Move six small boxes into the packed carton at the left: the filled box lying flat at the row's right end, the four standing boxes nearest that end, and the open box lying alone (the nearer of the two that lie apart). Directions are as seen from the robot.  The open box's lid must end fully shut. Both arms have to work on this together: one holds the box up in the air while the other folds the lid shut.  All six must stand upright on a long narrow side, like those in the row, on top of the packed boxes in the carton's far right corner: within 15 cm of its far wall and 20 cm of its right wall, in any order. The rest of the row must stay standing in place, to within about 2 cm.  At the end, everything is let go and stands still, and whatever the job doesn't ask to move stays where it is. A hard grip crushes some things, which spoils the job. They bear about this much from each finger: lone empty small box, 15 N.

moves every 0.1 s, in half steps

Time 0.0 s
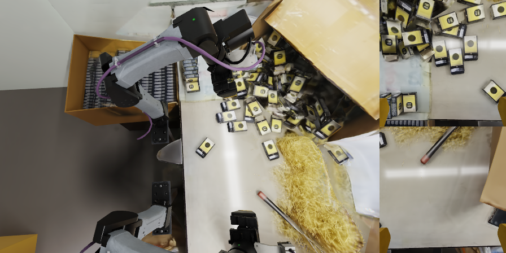C575 R542634207546589503506500400093 L534635325544590504509500400093

L493514505502490498500
L489526511504478496500
L471558527509450493500
L460572540516424483500
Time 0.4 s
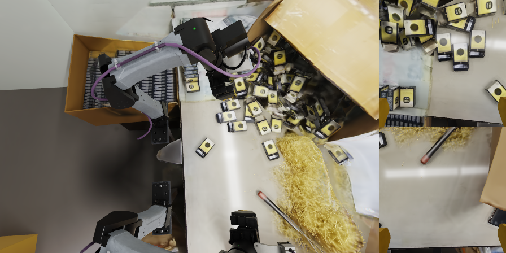C575 R542634207546589503506500400093 L531644327540591510521502402093

L451588551520404476500
L456592564525390470500
L461594575529380467500
L462594579532374465500
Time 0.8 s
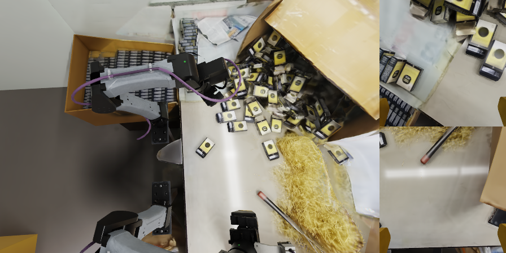C575 R542634207546589503506500400093 L520665333530588538564511424093

L458592578534372463500
L454590578536372461500
L452588576536376463500
L451590570535382467500
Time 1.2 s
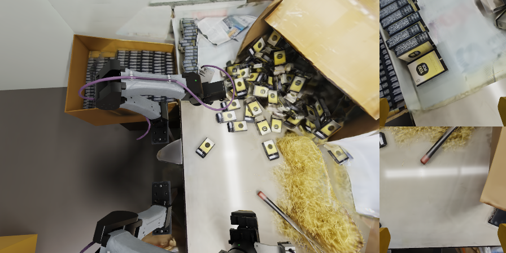C575 R542634207546589503506500400093 L511684342506579561596512474093

L462564557531404469500
L471540545529426473500
L485510533522454476500
L488498523517472486500
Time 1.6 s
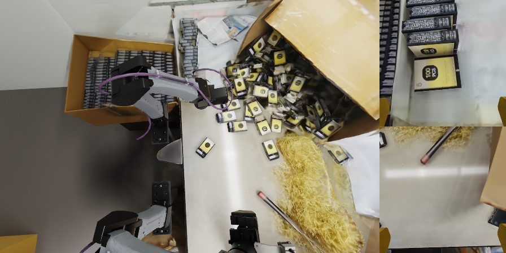C575 R542634207546589503506500400093 L509692347493574567600502508093

L487494515513484495500
L485494513510490501500
L483494510510494505500
L483494510510494505500
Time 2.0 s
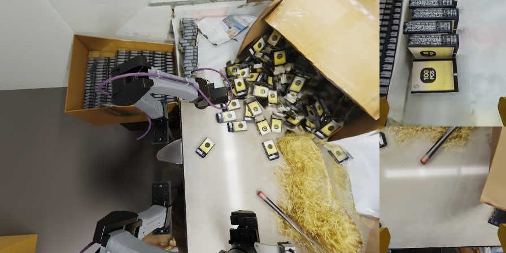C575 R542634207546589503506500400093 L509692348493572569599497512093

L483496508507496507500
L485498507505498507500
L488500503501500506500
L490500499499500506500
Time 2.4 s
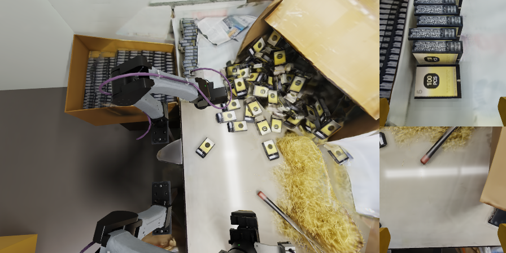C575 R542634207546589503506500400093 L508691349492570571599498514093

L492500497
L494500497
hold
hold
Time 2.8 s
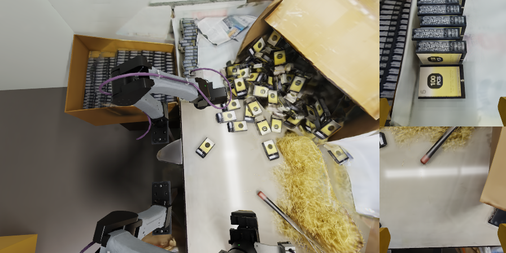C575 R542634207546589503506500400093 L507691349490570571599500514093

hold
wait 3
L501514508506500501500
L498528516510500501500
L497550530520500502500
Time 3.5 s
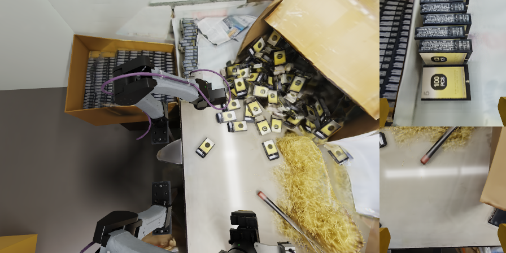C575 R542634207546589503506500400093 L505694350488569572599503514093

L500562540528502499500
L510558543529502495500
L520548542527504489500
L533530535522504484500
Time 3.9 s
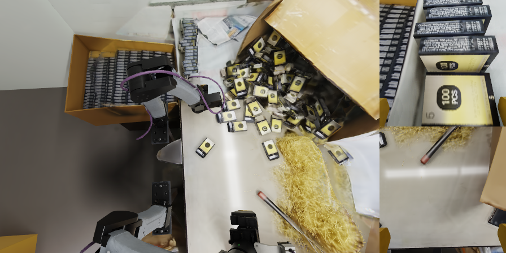C575 R542634207546589503506500400093 L502704355485559579599505515093

L524534522511504487500
L523520514507504489500
L523506512507502489500
L521498510505502490500
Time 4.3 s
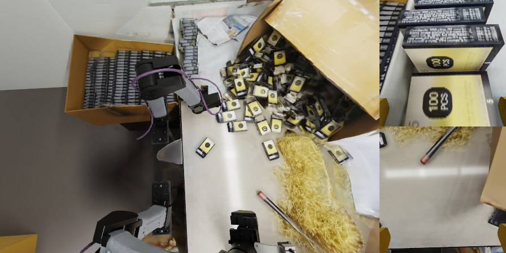C575 R542634207546589503506500400093 L503708356487558580599503514093

L513498507505502492500
L511496507505502494500
L510498505505500494500
L508498505
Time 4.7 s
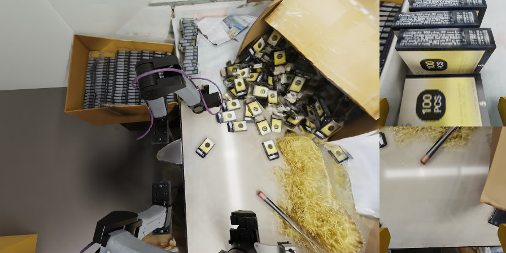C575 R542634207546589503506500400093 L505708357489557581599501514093

L504498502
hold
hold
hold
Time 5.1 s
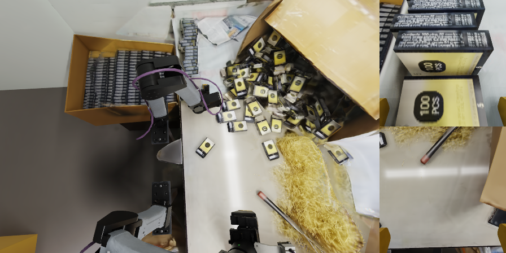C575 R542634207546589503506500400093 L505707357489557582599500514093

hold
L500500500500500500495
L500500500500500500495
L500500500500500500490
L500500500500500500490
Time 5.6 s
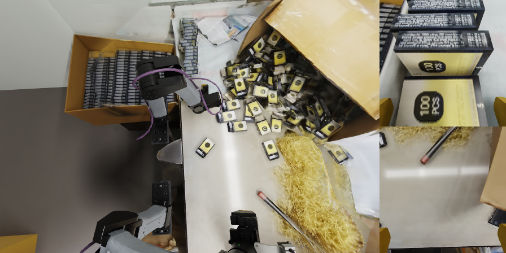C575 R542634207546589503506500400093 L505707357489557582599500514083

L500500500500500500490
L500500500500500500490
L500500500500500500490
L500500500500500500490
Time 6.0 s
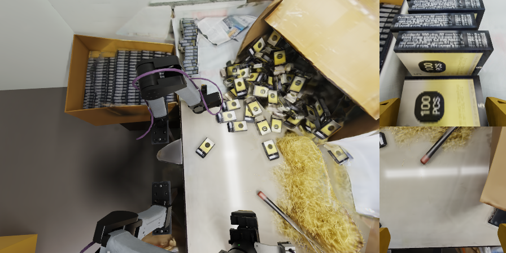C575 R542634207546589503506500400093 L505707357489557582599500514069

L500500500500500500490
L500500500500500500490
L500500500500500500495
L500500500500500500495
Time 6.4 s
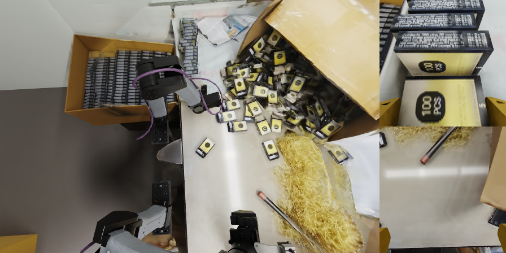C575 R542634207546589503506500400093 L505707357489557582599500514068

L500486496500500500495
L501472492500500500505
L495450485498500500500
L494428481496500498500
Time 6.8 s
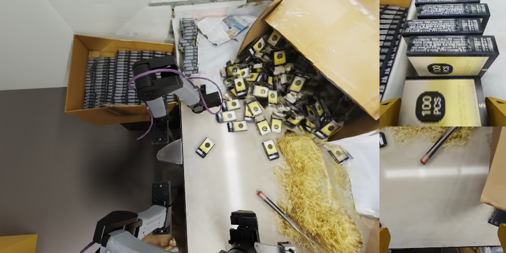C575 R542634207546589503506500400093 L504704357488557581599501515068

L479432484476504496500
L457450486456506498500
L423472486428510499500
L401488482405518501500
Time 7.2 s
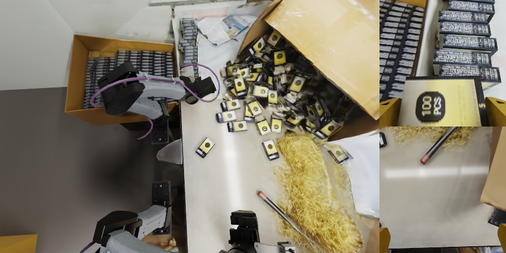C575 R542634207546589503506500400093 L495694358489570570598495521068

L401500480392528499500
L420506476384540493500
L441518490381546484500
L457522506382546474500
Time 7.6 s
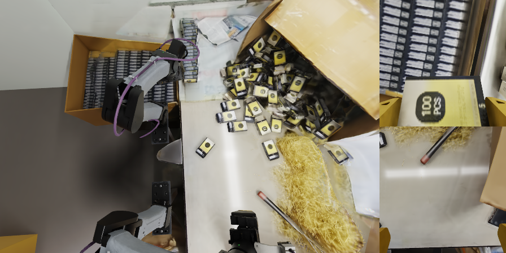C575 R542634207546589503506500400093 L474695362486596523597508525068

L465526531387540467500
L465522545393532461500
L467510549405524463500
L466506539409518467500
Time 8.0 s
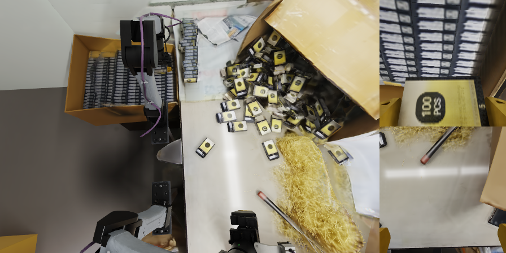C575 R542634207546589503506500400093 L462703376494596472599509513068

L481494508422514472500
L494482483436508476500
L508468461454504479500
L516464457468502483500
